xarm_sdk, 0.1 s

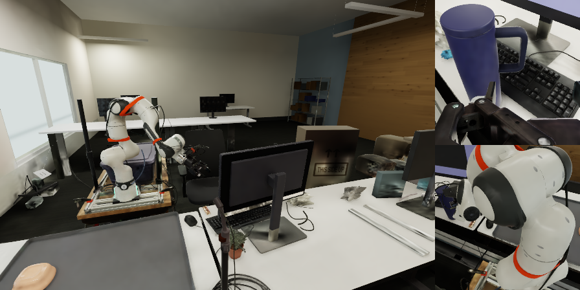R 282 540 259, 56 69 -46, 78 -63 0, 84. Camera 1455 274 813, -92 26 -28, 27 96 0
arm.set_servo_cartesian([282.3, 539.7, 259.5, -179.4, -62.8, 50.6])
arm.set_gripper_position(843)

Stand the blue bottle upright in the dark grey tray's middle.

arm.set_servo_cartesian([305.3, 565.9, 245.0, -180.5, -62.9, 52.1])
arm.set_gripper_position(432)
